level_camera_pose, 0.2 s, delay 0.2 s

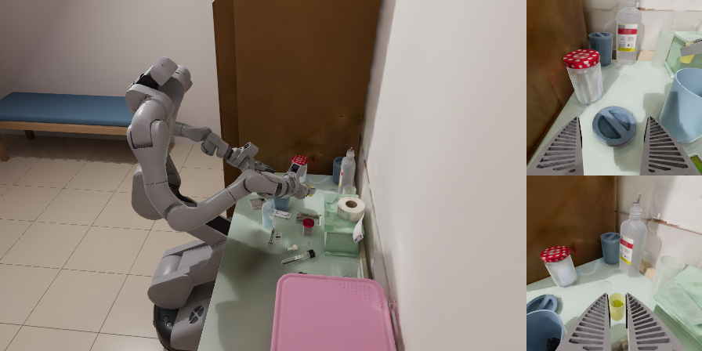R 202 997 1356, 54 53 65, 77 1 -64, 27. L 47 1063 1530, 82 57 2, 2 1 -100, 108. Camera 1122, 0 56 83, 100 0 0
R550749589554553565577501436027 L512766632582557502502501400108

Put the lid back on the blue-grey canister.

R541738586554553565577501436027 L515769632582558502502500400109
